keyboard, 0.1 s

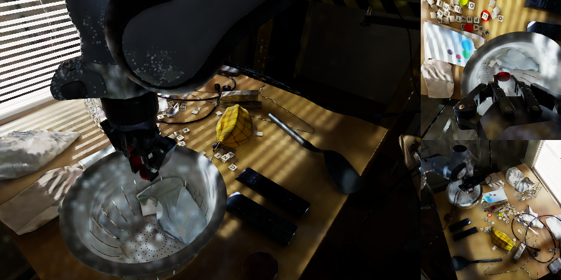R -113 358 343, 0 100 1, 86 0 -51, 34. Camera 529, 0 65 76, 100 -1 0

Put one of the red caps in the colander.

> a1 f13 s6 x33
